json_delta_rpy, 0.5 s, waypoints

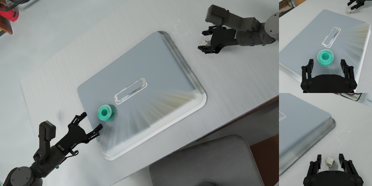R 491 -230 53, 48 72 -50, 83 -55 0, 45. L 344 201 123, 57 -65 -50, -76 -66 0, 72. Camera 98 -245 844, 34 31 -89, -24 -88 -40

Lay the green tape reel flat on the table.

{"right": {"position": {"x": 0.3, "y": -1.0, "z": 0.0}, "rotation": {"roll": -0.1, "pitch": 0.0, "yaw": 0.0}, "grip": 0.63}, "left": {"position": {"x": 26.8, "y": -26.7, "z": -47.8}, "rotation": {"roll": -0.2, "pitch": -0.2, "yaw": 0.0}}}
